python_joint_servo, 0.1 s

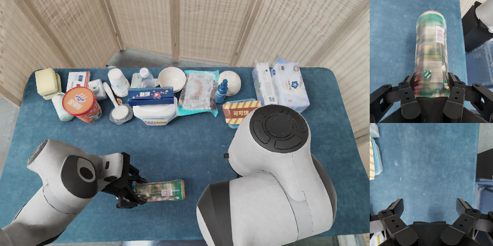R joints 5 -32 13 -153 1 120 59, 346 -155 265, 0 -10 -99, -100 -3 0, 85. L joints -24 -7 21 -161 -49 131 71, 296 120 109, -21 -59 -78, -95 -8 32, 52. Camera 255 -1 841, 35 -2 -94, 0 -100 2
right.servo_j([0.089, -0.551, 0.227, -2.668, 0.019, 2.101, 1.026])
right.gripper.move(0.085)
left.servo_j([-0.421, -0.123, 0.360, -2.814, -0.855, 2.282, 1.242])
left.gripper.move(0.052)

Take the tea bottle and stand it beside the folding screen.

right.servo_j([0.098, -0.426, 0.296, -2.604, 0.024, 2.138, 1.123])
left.servo_j([-0.447, -0.034, 0.336, -2.669, -0.818, 2.152, 1.111])
left.gripper.move(0.040)
